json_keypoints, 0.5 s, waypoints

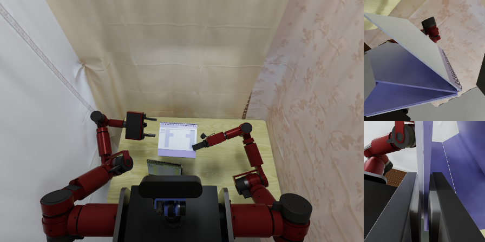R 347 -87 289, -31 94 -16, 38 -3 -92, 4. L 475 134 272, -9 -99 -6, 73 -11 67, 77. Camera -97 -36 1229, 54 1 -84, 0 -100 -1
{"right": {"points": [384.2, -199.2, 308.4, 342.5, -86.4, 300.2, 351.8, -87.2, 277.7]}, "left": {"points": [485.9, 253.4, 279.3, 510.6, 128.7, 304.3, 439.1, 139.6, 238.9]}}

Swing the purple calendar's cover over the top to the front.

{"right": {"points": [384.2, -199.3, 308.6, 343.4, -86.5, 298.5, 351.1, -87.1, 280.0]}, "left": {"points": [481.7, 205.3, 277.9, 506.9, 80.7, 303.1, 435.4, 91.4, 236.9]}}
